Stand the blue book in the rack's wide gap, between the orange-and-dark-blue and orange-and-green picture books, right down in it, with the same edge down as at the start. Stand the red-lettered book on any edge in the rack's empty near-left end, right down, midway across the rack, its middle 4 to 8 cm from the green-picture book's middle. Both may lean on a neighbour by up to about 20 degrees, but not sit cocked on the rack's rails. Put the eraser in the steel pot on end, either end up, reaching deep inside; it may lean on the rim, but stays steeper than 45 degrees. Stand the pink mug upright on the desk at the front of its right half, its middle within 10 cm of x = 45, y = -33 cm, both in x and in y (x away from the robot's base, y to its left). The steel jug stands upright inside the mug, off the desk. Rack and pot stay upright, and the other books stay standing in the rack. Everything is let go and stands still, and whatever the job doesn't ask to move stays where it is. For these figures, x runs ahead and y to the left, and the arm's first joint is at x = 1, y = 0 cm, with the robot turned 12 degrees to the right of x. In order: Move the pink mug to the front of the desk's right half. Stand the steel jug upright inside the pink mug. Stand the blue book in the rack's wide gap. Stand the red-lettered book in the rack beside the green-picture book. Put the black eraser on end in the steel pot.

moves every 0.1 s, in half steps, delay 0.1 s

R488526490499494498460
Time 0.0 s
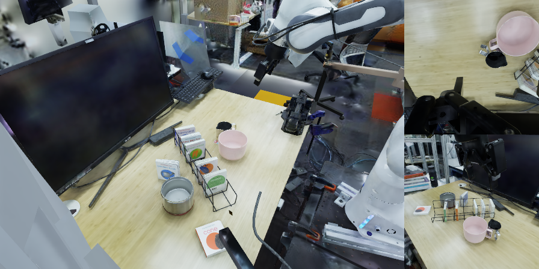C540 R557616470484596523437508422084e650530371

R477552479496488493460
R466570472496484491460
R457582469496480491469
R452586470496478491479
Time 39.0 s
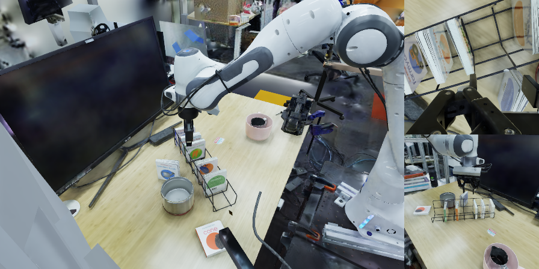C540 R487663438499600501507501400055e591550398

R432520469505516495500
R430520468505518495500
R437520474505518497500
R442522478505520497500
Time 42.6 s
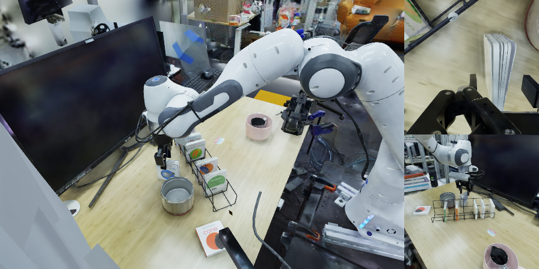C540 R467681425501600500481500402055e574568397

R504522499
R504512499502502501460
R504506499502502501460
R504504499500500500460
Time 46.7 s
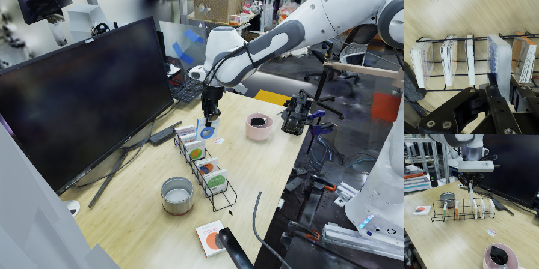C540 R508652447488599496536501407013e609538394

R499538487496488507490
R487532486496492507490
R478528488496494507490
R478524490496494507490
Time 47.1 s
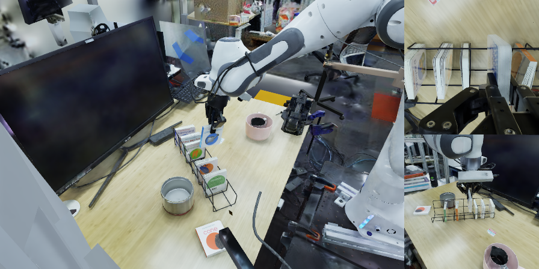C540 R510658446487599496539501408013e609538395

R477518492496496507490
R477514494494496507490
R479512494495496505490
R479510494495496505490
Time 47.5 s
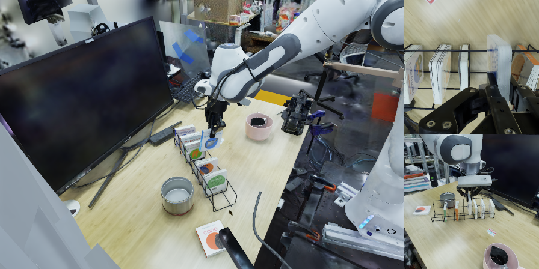C540 R510662446487599496539501408013e607539396

R477510494496496505490
R477506494496496507490
R477500494496496507490
R479496494496496505490
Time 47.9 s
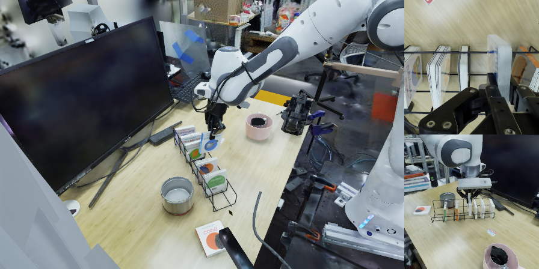C540 R510665446487599496539501408013e606540397

R479492492496494505490
R479492492496494505490
R479492494496494505490
R483492495495496505490
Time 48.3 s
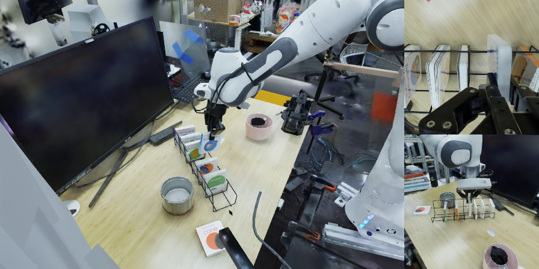C540 R509665446486599496540501408013e606540397

R487492501
R491494504
R495498505
hold
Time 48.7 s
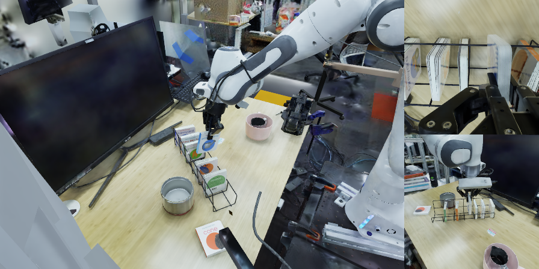C540 R507663446484599494541501409013e606540397

hold
R501502496
hold
hold
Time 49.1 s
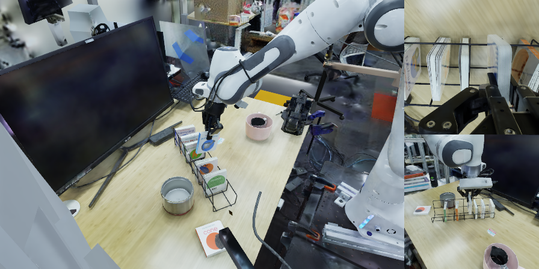C540 R507664445484599493541500409013e605540398

hold
hold
R480500488499502502490
R458502478499504504490
R453514476
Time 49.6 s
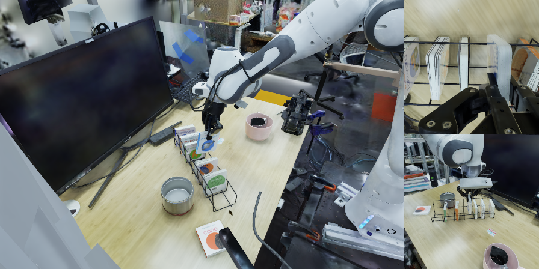C540 R506664444484598493542500409013e605541398

R455528481
R472542490
R484550500502504501490
R486552505506504493490
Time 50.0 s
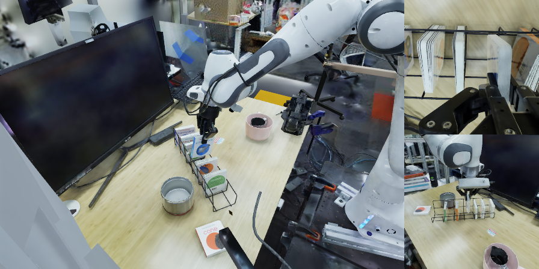C540 R502667442484598491542499409013e602543399

R486550505510504488490
R481546503513504483490
R482546503516504480490
R484540504516504480490
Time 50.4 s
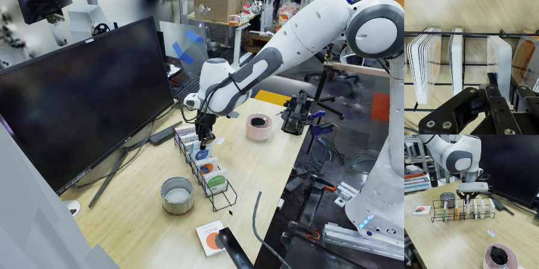C540 R500674440490599493541498409013e597546401

R489526509513504485490
R492522512511502489490
R496518515511502491490
R496518513511502491490
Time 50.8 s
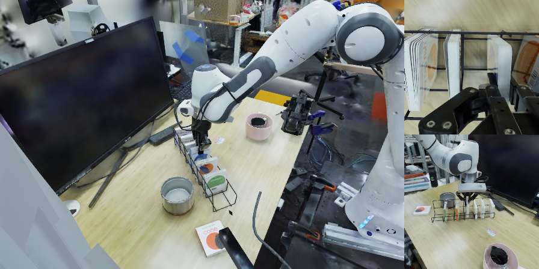C540 R499678440495600495541498409013e593549401

R497518512510504493490
R497518510510504493490
R499518510510502494490
R501514511509502496490
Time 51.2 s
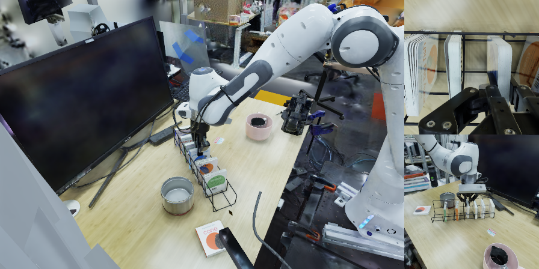C540 R498680440497600496541498409013e591551401

R501508511509502496490
R501504513509502496490
R501502513509502496490
R501502513509502496490
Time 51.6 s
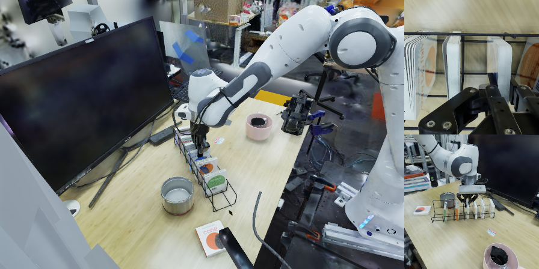C540 R498682440498600496541497409013e590551401

R501502511509502496490
R500502508507502498490
R499502504
hold
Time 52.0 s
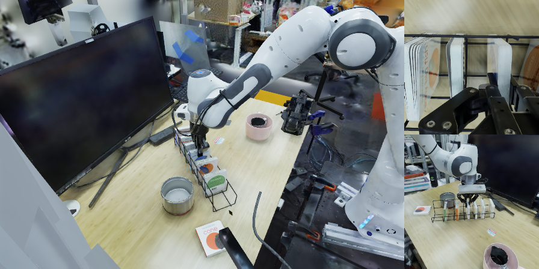C540 R498682441499600499540500408013e590552401

hold
hold
hold
R499500502499500502523
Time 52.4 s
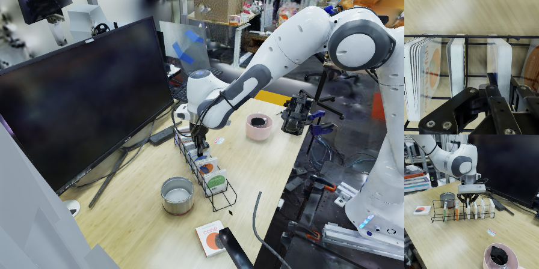C540 R498682441499600500540500408013e590552401

R499500502499500502523
R499500502499500502523
R500500500500500500513
hold
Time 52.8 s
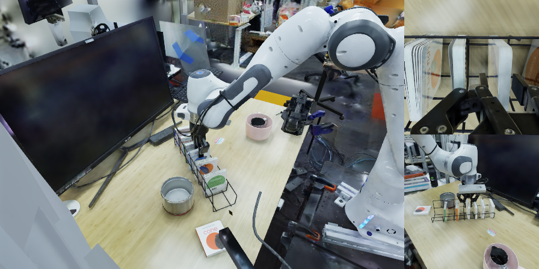C540 R498682441499600500540500408037e590552401

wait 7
R501482498
R501464498
R502424492
R506388487
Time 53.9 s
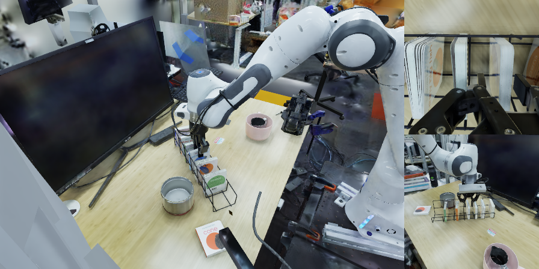C540 R497681442498600500540501408037e590551400

R514394456497500495540
R520414427496502493540
R527444412494502492540
R532474401494502490535
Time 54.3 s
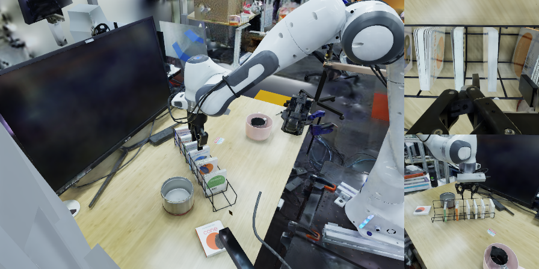C540 R496667436500600499540500408059e594546397

R537492396493504488526
R540498395493504488517
R540498395493504488507
R540494395493504490500
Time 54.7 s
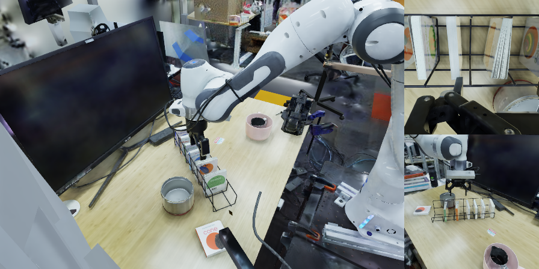C540 R498668421505600497539495408085e596545393

R540492395494504490500
R540492393493506490500
R540492393493506490500
R538492392493506490500
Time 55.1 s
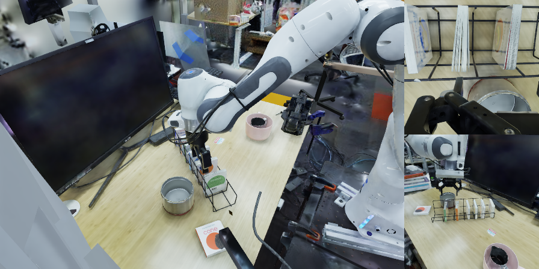C540 R500669409508600495538492408085e596544390

R538492392493506490500
R539492390491506489500
R539492390491506489500
R538496392491506489500
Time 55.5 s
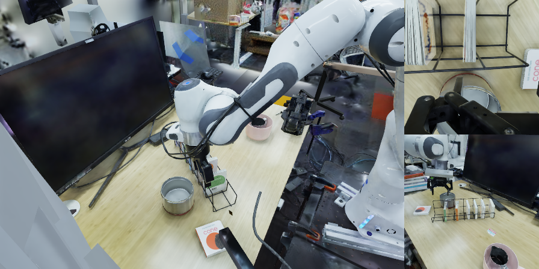C540 R502670392513599493537488408085e596543386

R538502394491506489500
R537506396491508489500
R535524404491508489500
R531540411491506489500
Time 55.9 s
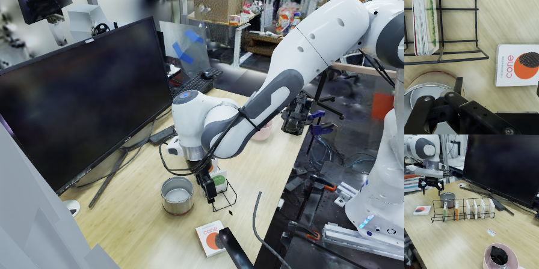C540 R505671378517598490535485408085e595543383

R528550421491506489500
R521544439490506491500
R513544452491506493500
R507540460493506496500
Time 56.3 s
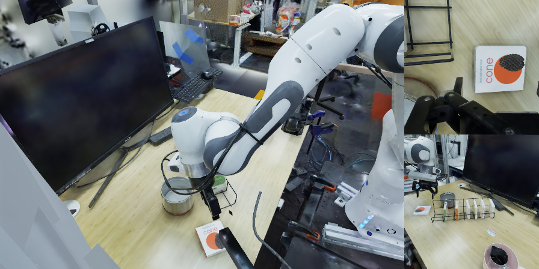C540 R508677369522597488534481408085e592545382

R504536464493506496500
R504532464492506498500
R501526465492506498500
R500520469494506498500
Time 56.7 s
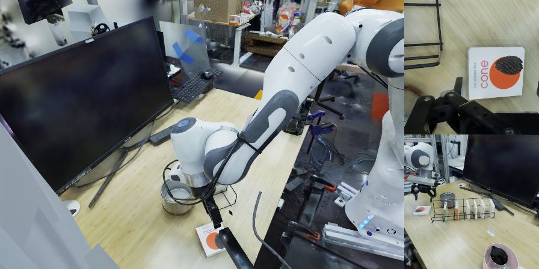C540 R509684366524596487533480408085e589547382

R499516473494506498500
R497514472494506498500
R497514472494506498500
R497514472494504498500
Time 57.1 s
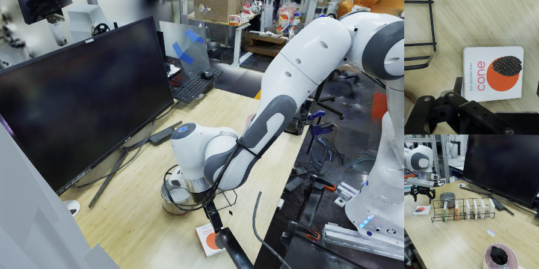C540 R510686364524596487532479408085e588549382

R496510476494504498500
R497506481494504500500
R496502484496506501500
R496500484496506501500
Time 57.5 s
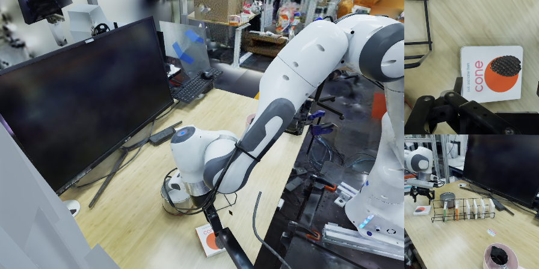C540 R510687363525596486532479408085e587549381

R498498485496504499500
R498498485494504498500
R499500487
R500500492
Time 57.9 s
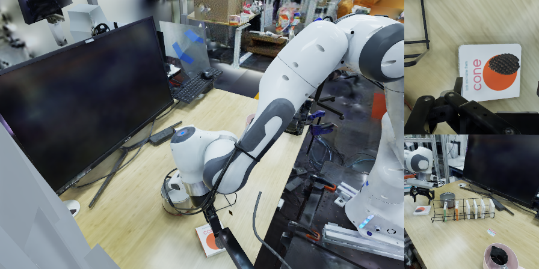C540 R509687361524596485531477408085e587550381

R501500496
hold
hold
hold
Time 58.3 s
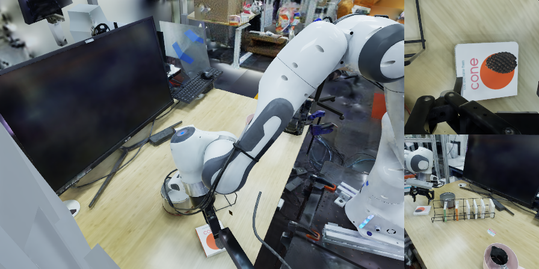C540 R509688361524596484530477407085e586550382

hold
R496520505
R491538510
R488550513
R485552517
R484548520
R486540521
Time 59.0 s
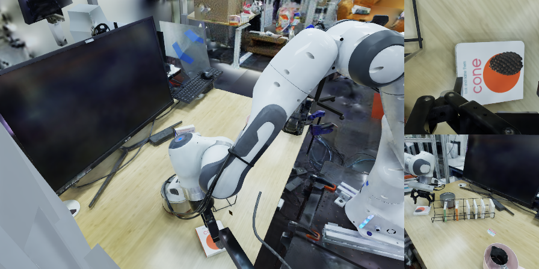C540 R509694361526595482529475408085e583554382

R488532522
R490526522503498505500
R490522520503496505500
R492522521503496505500
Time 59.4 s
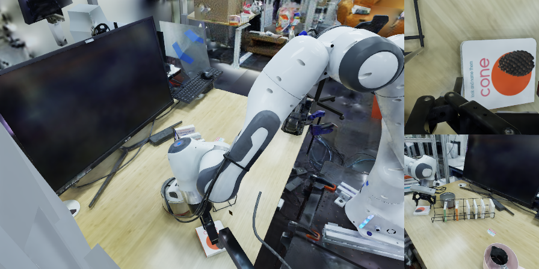C540 R508698362526595482529474408085e580556383

R492522521503496503500
R492518521505498504500
R492512521505498504500
R493506519505498504500
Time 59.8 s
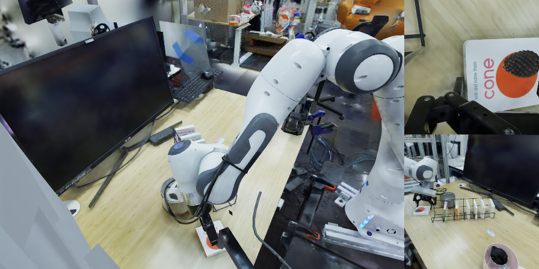C540 R508700362526595482529474408085e579557383

R495504519505496504500
R495504517505496504500
R495504517505496504500
R498504516505498504500
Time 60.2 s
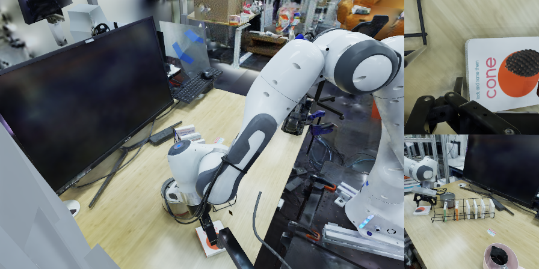C540 R507700363526595482530475408085e579558383

R499504512
R500502506
hold
R504500499
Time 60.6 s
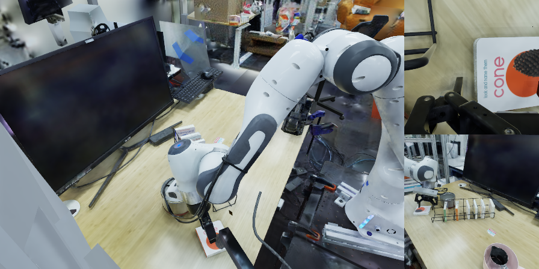C540 R507701364525596484531476408085e579558383

R504500499
R505500497
R504500499
R502498499
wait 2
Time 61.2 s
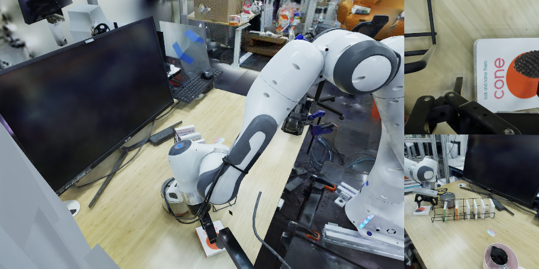C540 R507701364525596484531477408085e579558383

hold
hold
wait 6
R480498488499498504500
R461498475500498508500
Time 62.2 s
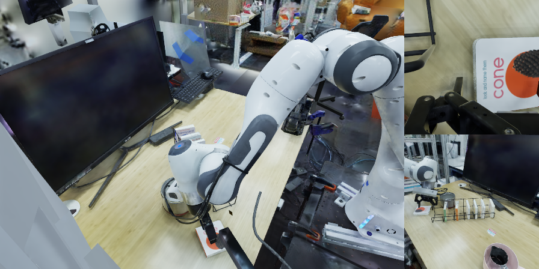C540 R506701364524596484530477408085e579558383

R463500467498498514500
R473504463497496518500
R498506462498482516500
R519508462496468513500
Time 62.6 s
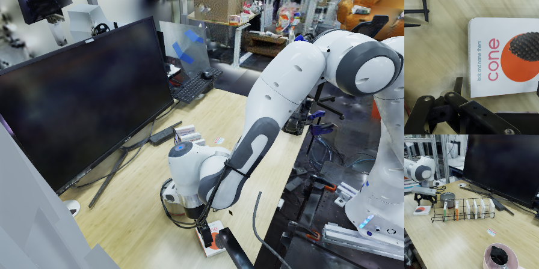C540 R502701360517597485534480408085e579557381

R532504461497456512500
R533500462495448511500
R535498462495444509500
R537498463495442509500
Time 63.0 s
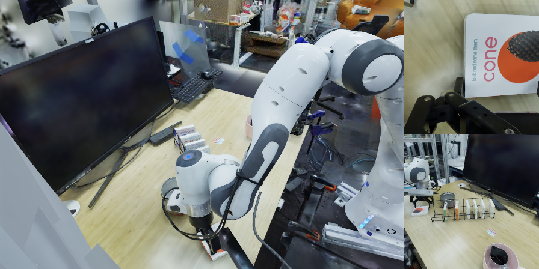C540 R506702354514598488554482418085e580556380

R539498463494442507500
R543498466495440503500
R546496469493442502500
R549496474494446500500
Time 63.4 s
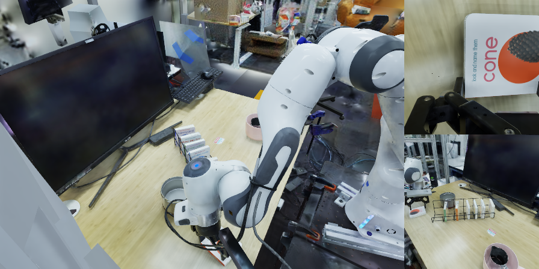C540 R511702349515598491575483436085e581554379

R549496480494456500500
R547494488494464500500
R541494493493472502500
R528494497493482502500
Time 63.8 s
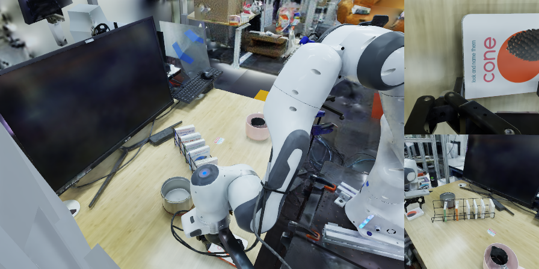C540 R518702346517598493585482451085e583553378

R523494500493486502500
R521494500494490500500
R521494500494490500500
R521496498494490500500
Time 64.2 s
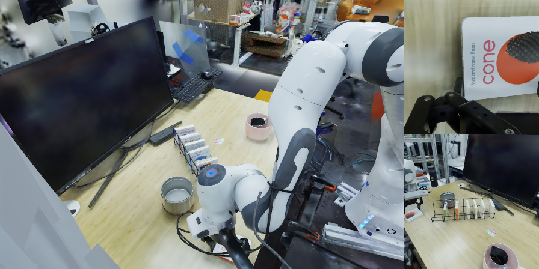C540 R521702346517598493587482455085e585551379

R522496496494490500500
R520496495494492500500
R514494495494492500500
R507494496494494500500
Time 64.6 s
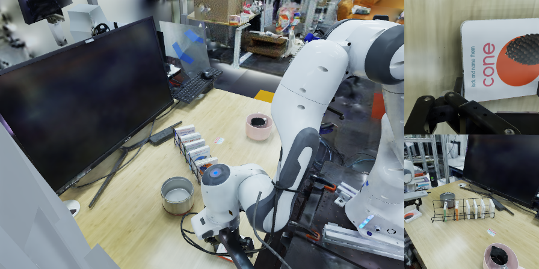C540 R523702346517598492588482457085e585550379

R503494497494496500500
R501496496494496500500
R501496496494496500500
R501496498
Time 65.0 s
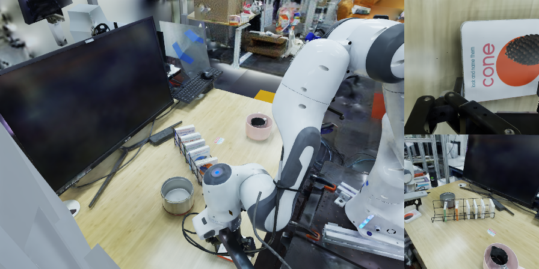C540 R524702346517598492589481459085e586550380

R499496498
R499498498
R499498496
R501500496
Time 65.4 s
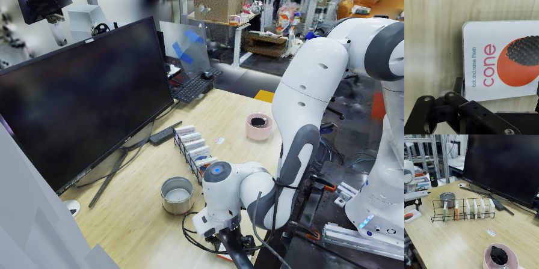C540 R524701346517598490590481460085e586550381

R501500496
hold
hold
hold
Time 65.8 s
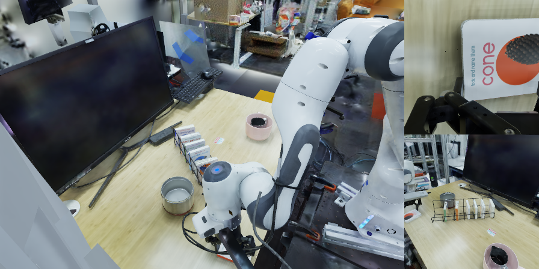C540 R524701346517598490589481460085e586550381

R514500502500496500500
R529498502498492499500
R541498503496494499500
R549496503494496498500
R551494504494498498500
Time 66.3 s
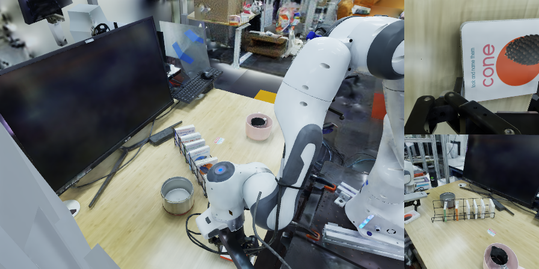C540 R528702345518598489590479462085e588549381

R553494504495498496500
R553492504495500496500
R551492504495500496500
R536494504
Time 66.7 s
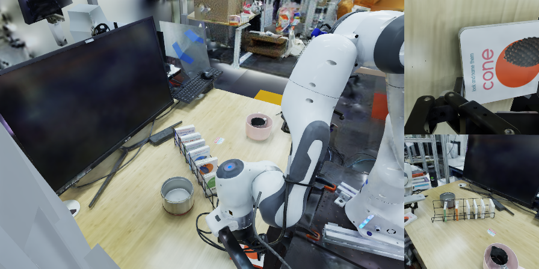C540 R535701345519597486590477463085e590547382

R520496503
R505476504
R495456503
R498448501509500511500
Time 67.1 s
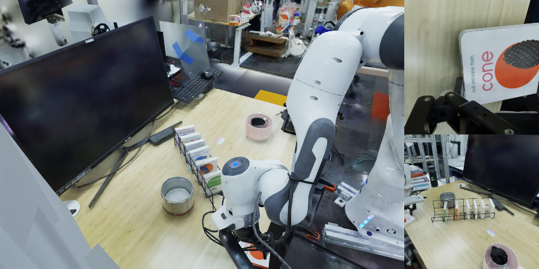C540 R538700346520597484590476463085e593545382

R508444502521500520500
R518450501531502529472
R525456499538502535472
R528462504539504538475
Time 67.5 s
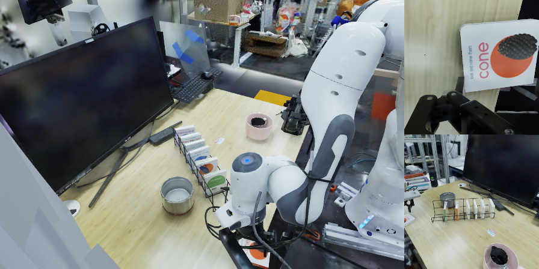C540 R538694345510599492592487462076e600540378

R527464507539506540485
R524468511538506542495
R522472510536506541500
R518476509533506545500
